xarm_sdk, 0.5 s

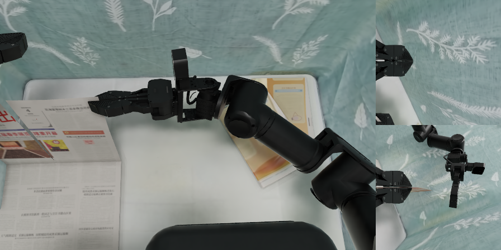R 361 226 242, -7 100 4, 90 8 -43, 2. L 466 349 336, 74 -35 -57, -42 -91 0, 0. Camera 156 29 761, 28 -1 -96, -5 -100 0
right.set_servo_cartesian([361.4, 225.5, 241.7, -84.7, -64.6, -1.0])
right.set_gripper_position(12)
left.set_servo_cartesian([465.8, 348.9, 336.0, -179.9, -55.1, -25.1])
left.set_gripper_position(0)

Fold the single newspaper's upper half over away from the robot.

right.set_servo_cartesian([386.5, 225.5, 231.0, -84.4, -58.7, -1.3])
right.set_gripper_position(0)
left.set_servo_cartesian([465.7, 348.9, 335.8, -179.9, -55.1, -25.1])
